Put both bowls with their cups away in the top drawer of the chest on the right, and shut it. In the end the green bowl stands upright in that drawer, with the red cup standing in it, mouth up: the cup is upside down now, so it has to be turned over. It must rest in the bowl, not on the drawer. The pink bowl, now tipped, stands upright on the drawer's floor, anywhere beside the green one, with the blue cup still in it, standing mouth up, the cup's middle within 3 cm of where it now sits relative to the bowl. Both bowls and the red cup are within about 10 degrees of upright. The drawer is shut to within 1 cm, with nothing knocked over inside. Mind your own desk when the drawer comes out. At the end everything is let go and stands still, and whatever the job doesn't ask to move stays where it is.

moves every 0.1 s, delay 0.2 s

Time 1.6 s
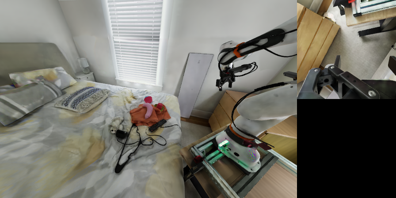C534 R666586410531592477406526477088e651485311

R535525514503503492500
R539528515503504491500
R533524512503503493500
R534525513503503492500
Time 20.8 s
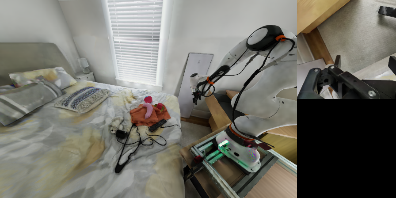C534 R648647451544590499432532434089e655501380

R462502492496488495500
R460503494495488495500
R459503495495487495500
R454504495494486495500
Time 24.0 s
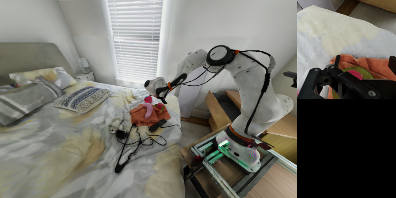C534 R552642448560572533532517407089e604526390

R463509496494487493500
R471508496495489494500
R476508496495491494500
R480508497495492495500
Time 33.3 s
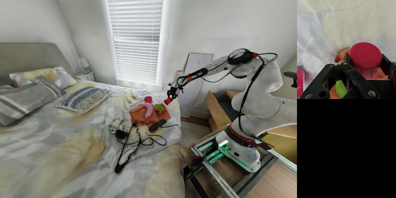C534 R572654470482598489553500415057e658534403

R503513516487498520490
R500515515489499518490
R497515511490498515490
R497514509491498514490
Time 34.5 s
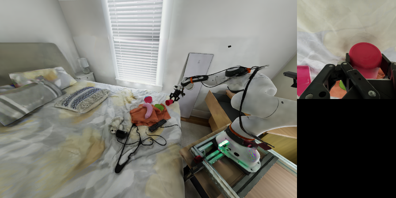C534 R579667477451582469554500416057e670560407

R499507502498498502490
R499505502498498502490
R499503502
R498503501
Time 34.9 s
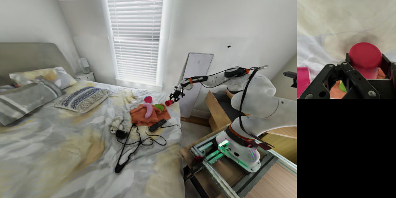C534 R579668477451581469554501416057e669562407

R498503501
R498503501
R499503501
R500502501
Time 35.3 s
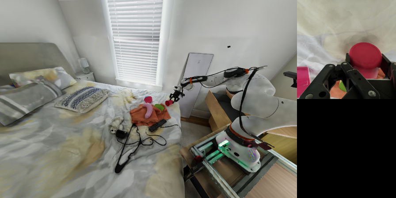C534 R579669477450580468555500416057e668562407

hold
hold
hold
hold
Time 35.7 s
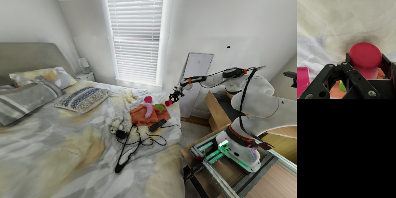C534 R578669478450580467555500417057e667563408

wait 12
R500502499
R500505499
R500506499
R500508499
R499510500
R498509500
R498511501e493501502
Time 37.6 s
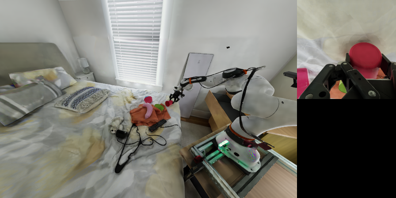C534 R579670478450580466555499417057e667564408

R498512502e492502502
R498512503
R499515504
R500500500500500500490
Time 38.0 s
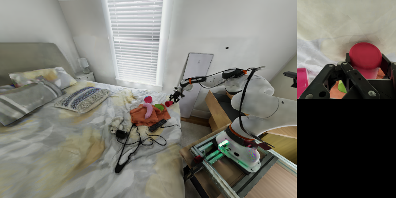C534 R579671477449579466555499417057e667564408

hold
hold
hold
hold
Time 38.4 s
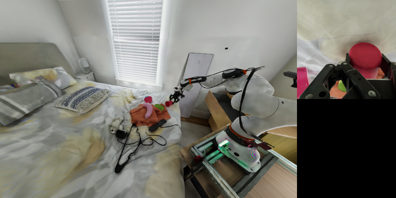C534 R579671477448578465555499416057e667564408

R501500501501499499532
R501500501501499499532
R500500501501500499532
R500500501500500499524
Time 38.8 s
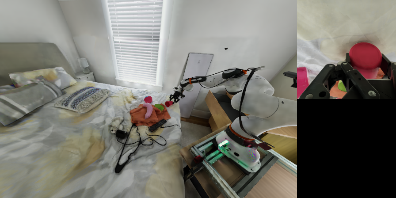C534 R579671476448578465555499416061e667564408

R499500500500500500514
R499501500500500500505
hold
hold
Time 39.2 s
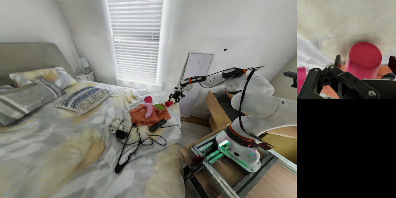C534 R579671477449578465555499417089e667563408

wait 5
R500492501503501497500
R500484501505500493500
R500473500509500487500
R502464498512500481500
R502469495514501476500
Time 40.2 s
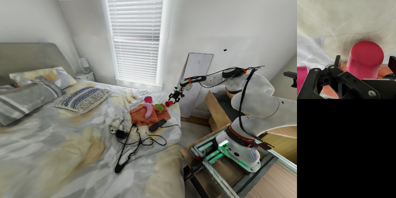C534 R578669477449580467555501417089e666561408

R502477491515501473500
R501487489515501472500
R500494488516501473500
R499496490517501474500
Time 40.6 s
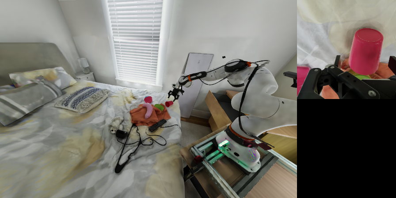C534 R576661477465591477556501417089e662547407

R499496491517502475500
R498495492517502475500
R497494492517502475500
R495493493518502476500
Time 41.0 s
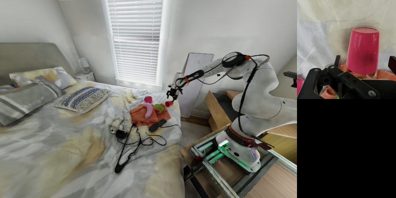C534 R574661475488599491556499417089e650535405

R494493493518501476500
R495493493518501476500
R496494492517502476500
R496494493518502476500
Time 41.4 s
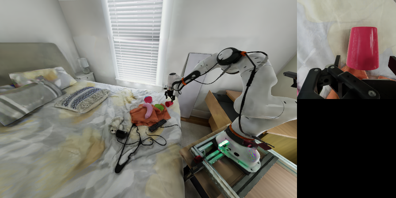C534 R571660473511599506556499417089e636528402

R496495494517502477500e451496484
R497496498514501483500e462499488
R496496500513501485500
R496496502513501485500
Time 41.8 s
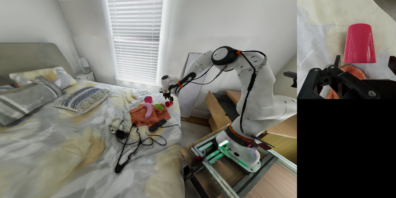C534 R569658469532593519556498417089e623525398

R497497503513501485500
R494499502513501486500
R492501501512501486500
R493504502510501490500
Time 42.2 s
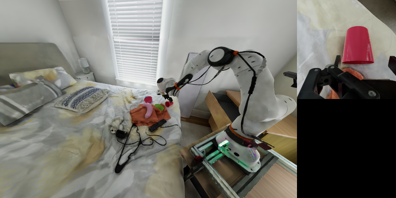C534 R568656468544585528556498417089e614525395

R494507504507501494500
R496509506505501497500
R499509507504501498500
R499509506504501498500
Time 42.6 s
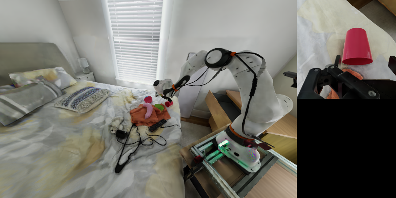C534 R567655467551579533556498417089e608526393

R497509504504501498500
R496509502503501499500
R495506500
R496503500
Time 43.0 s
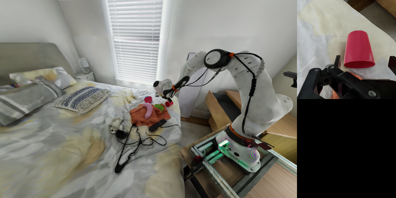C534 R568656469553578535556499417089e608527393

R498499500
R499498500
R500497500
R501498499
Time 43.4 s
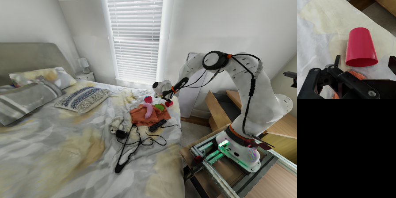C534 R566657469553577535555500416089e607529394

R502499499
R502499498
R502499498
R502499498
R502499498
R502499498
R502499498
R502499498
R501499498
R501499498
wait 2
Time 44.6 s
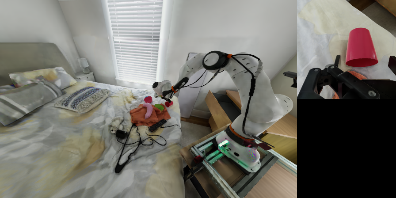C534 R566657469553577535555500416089e607529394

hold
hold
hold
hold
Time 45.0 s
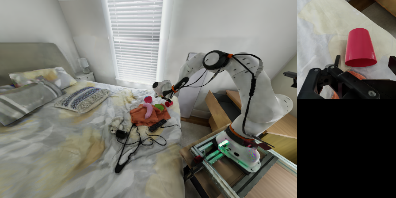C534 R567657469553577535555500417089e607529394

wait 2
R503509503501499499500
R506518506501499498500
R508524508502499497500
R508528509502499497500
R503524509
R499523509
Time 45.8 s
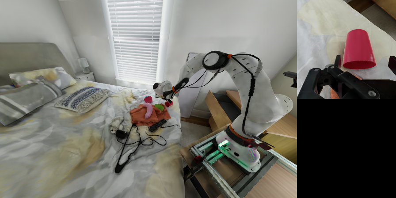C534 R569659469555576535556499417089e608530394

R496520510
R495519511503500501500
R495516511503500501500
R495516511
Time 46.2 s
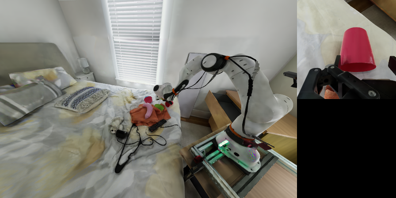C534 R571664468556575535556497417089e607532396

R495516510
R495517510
R495518510
R494516510
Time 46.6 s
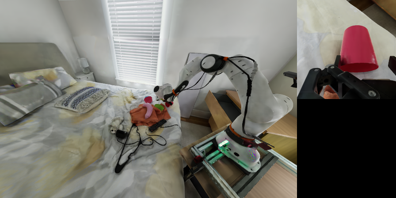C534 R572666468555575535556498417089e607534396

R494513510
R493511510
R493509510503500500500
R493508510503500500500
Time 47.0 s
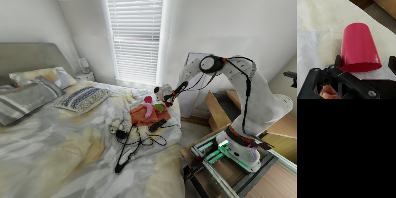C534 R572669468555576535556498417089e607535397

R494508510503500500500
R494508508
R496506506
R498503503
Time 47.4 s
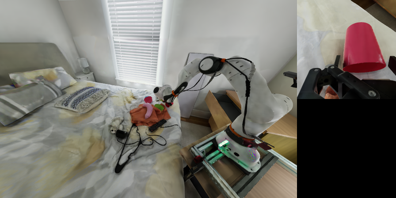C534 R571669470555575536556499417089e606537397

hold
hold
R501498500
R501498499
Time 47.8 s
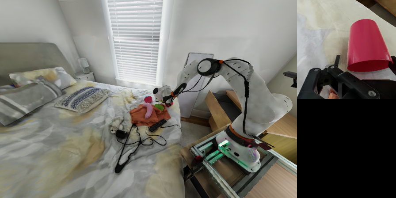C534 R570671471555575537556500417089e605539397

R502498499
R502498498
R502498498
R502499498
R502498498
R502498498
R502499498
R502499498
R502499498
R501498498
R501498499
R500498499
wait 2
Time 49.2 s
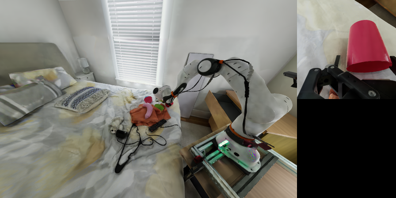C534 R570671471555575537556500417089e605539397

hold
hold
hold
R499501500500500500460
R499501500500500500460
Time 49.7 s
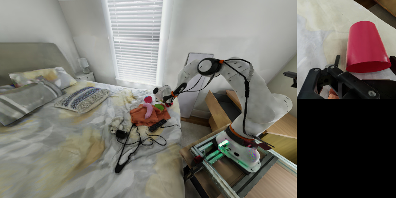C534 R571670471555574537556500417089e605538397

R499501500500500500460
R499501500500500500460
R500502500500500500460
R500502500500500500460
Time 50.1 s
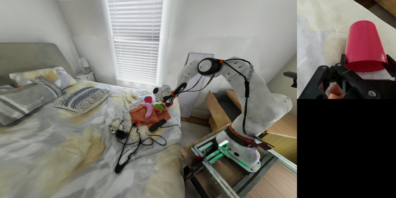C534 R570670471555574537556500417072e605538397

R500502500500500500460
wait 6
R500492499497500504490
R500482499495500508490
R499467499491499514490
R500453498487499519490
